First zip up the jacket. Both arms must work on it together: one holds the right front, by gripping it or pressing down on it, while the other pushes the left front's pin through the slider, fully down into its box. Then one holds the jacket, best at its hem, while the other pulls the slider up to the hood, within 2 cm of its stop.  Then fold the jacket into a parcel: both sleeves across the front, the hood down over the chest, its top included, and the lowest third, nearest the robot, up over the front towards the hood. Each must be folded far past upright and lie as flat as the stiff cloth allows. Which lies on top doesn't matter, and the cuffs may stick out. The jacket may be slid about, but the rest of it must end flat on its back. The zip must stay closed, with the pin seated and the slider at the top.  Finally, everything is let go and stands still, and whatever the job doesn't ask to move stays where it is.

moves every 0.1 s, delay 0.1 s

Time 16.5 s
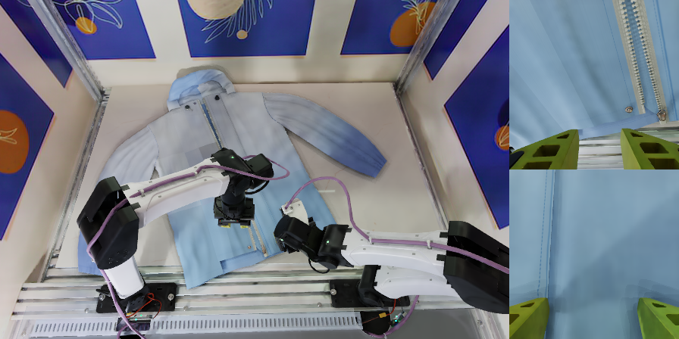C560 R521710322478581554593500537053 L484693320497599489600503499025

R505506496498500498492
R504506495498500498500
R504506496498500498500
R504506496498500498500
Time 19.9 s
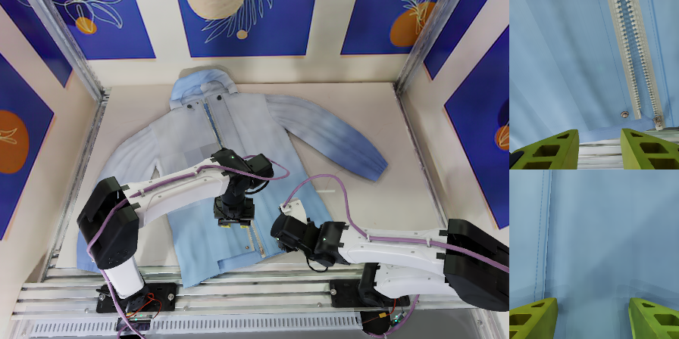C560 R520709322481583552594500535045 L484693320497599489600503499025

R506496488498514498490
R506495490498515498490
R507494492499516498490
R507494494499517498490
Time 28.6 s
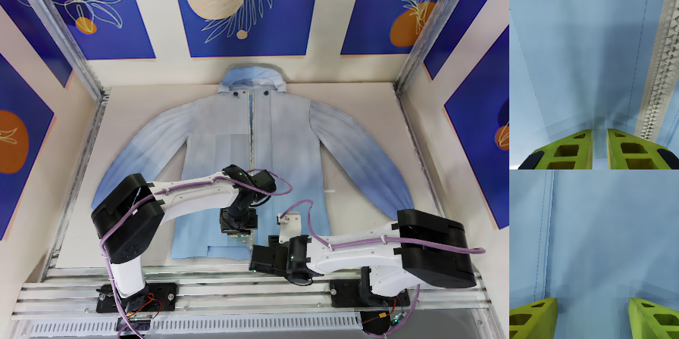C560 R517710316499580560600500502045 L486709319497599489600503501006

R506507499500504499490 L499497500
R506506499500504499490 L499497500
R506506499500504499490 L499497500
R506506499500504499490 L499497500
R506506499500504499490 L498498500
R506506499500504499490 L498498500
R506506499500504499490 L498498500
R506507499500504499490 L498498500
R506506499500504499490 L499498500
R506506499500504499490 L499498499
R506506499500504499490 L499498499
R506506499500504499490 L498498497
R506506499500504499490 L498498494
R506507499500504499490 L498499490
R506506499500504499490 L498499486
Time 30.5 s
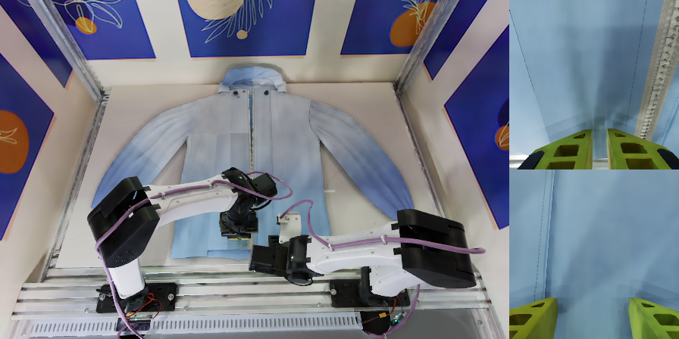C560 R517710316499580560600500502045 L487708316497599489600503501006

R506506499500504499490 L499503482
R506506499500504499490 L498503482
R506506499500504499490 L498503486
R506506499500504499490 L498504491
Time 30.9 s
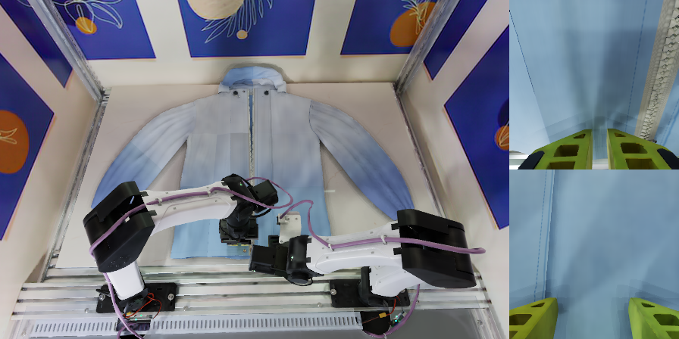C560 R517710316499580560600500502045 L487707312497599489600503501006

R506507499500504499490 L498504492
R506507499500504499490 L498504492
R506507499500504499490 L498504493
R506507499500504499490 L498504495
R506507499499504499490 L498503495499500501514
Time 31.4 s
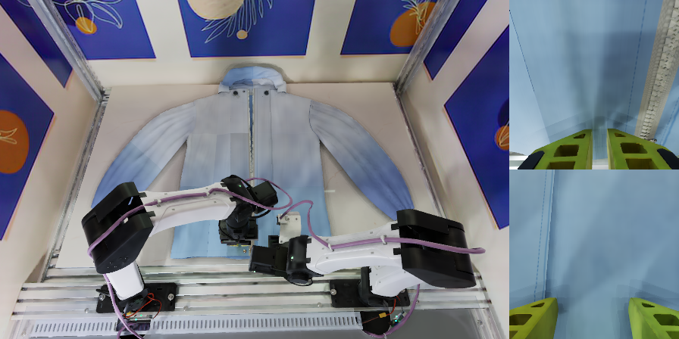C560 R517710316499579561600500502045 L487708312498599489600503501006

R506507499499504500490 L498502495499500501510
R506507499499504499490 L498501495499500501507
R506507499499504499490 L497501498
R506507499499504500490 L497501499
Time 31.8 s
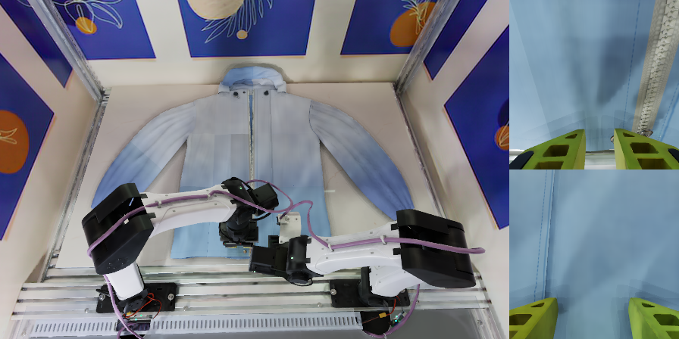C560 R517710316499579561600500502045 L487708311497599489600503501016

R506506499499504499490 L497501499
R506507499499504499490 L498501499
R506506499499504500490 L502496501500500499500
R506507499499504499490 L505492502501500497500
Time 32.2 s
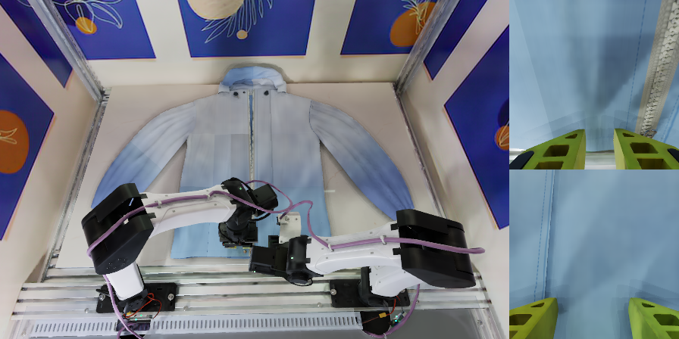C560 R517710316499579561600500502045 L486708310497599489600503501016

R506506499499504500490 L507483503502500496506
R506506499499504500490 L509476505502499496506
R506507499499504500490 L513477505496499498500
R506507499499504499490 L516482505492500499500
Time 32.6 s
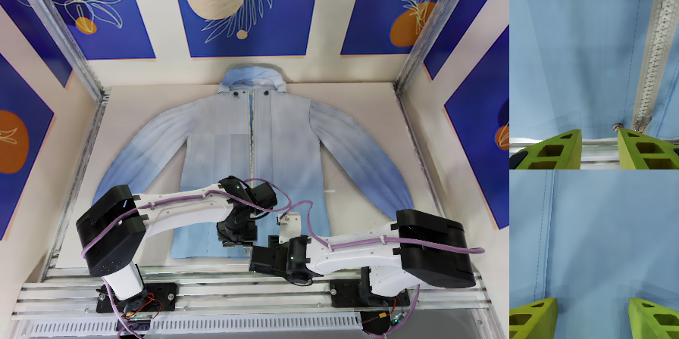C560 R517710316499579561600500502045 L487704310499599490600502501021

R506507499499504499490 L514489503488500500500
R506506499499504499490 L506501500489501503500
R506506499499504499490 L502505500488501504500
R506506499499504500490 L504503501488502504500
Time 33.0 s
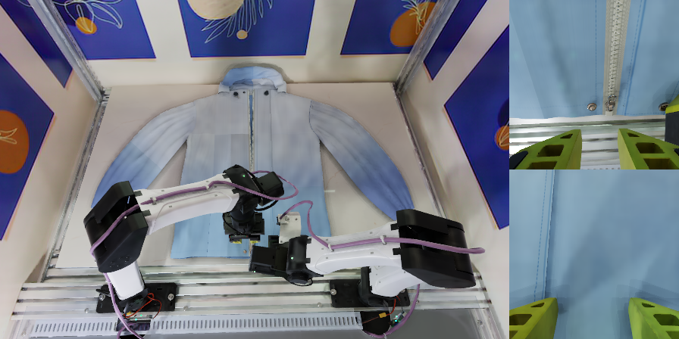C560 R517710316499579561600500502045 L491699311501599484600499502021

R506506499499504500490 L509500503487502502500
R506507499499504499490 L509501503487502502500
R506507499499504499490 L504503501490502502500
R506506499499504500490 L501504500493502502500
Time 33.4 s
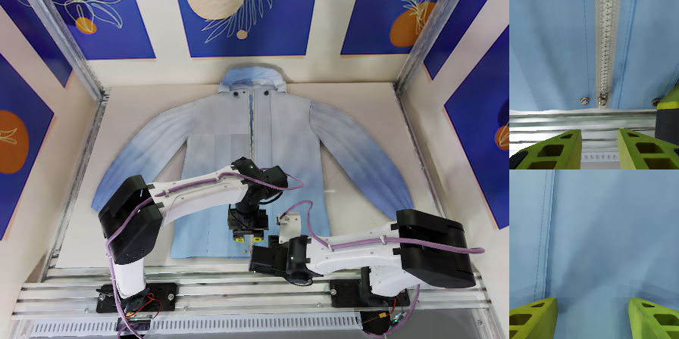C560 R517710316499579561600500502045 L494698311499596474600502502021

R506506499499504500490 L500504500495502502500
R506507499499504499490 L501505502496502501500
R506507499499504499490 L502505503497501501500
R506506499499504500490 L502506504497501501500
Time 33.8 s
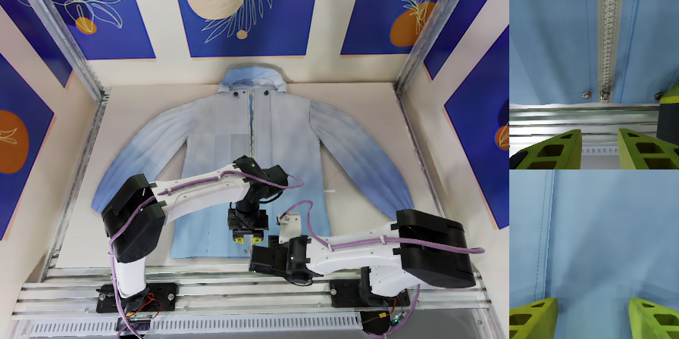C560 R517710316499579561600500502045 L493698310497596471600503501021

R506506499499504500490 L502506504
R506507499499504499490 L501503503
R506506499499504499490
R506506499499504499490
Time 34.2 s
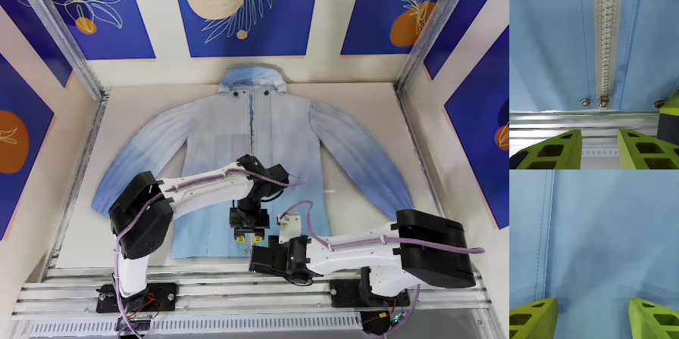C560 R517710316499579561600500502045 L494699311496595469600504500021

R506506499499504499490
R506506499499504500490
R506506499499504500490
R506506499499504499490 L501506500
R506507499499504499490 L502512500
R506506499499504500490 L503517500
R506506499499504500490 L504521500
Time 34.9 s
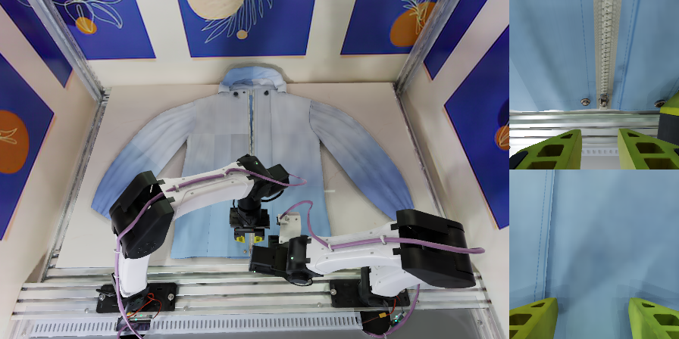C560 R517710316499579561600500502045 L494700311496595468600504500021

R506506499499504499490 L503518499
R506507499499504499490 L502514499
R506506499499504500490 L502510499
R506506499499504500490 L503513499
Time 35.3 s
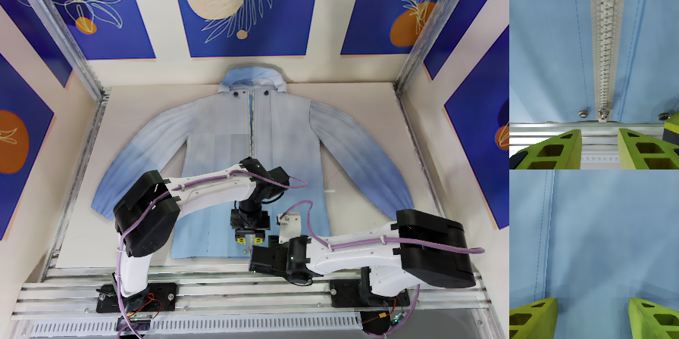C560 R517710316499579561600500502045 L494703312496595468600505500021

R506506499499504500490 L502516499
R506506499499504499490 L501517498
R506507499499504499490 L501517498
R506507499499504499490 L502517499
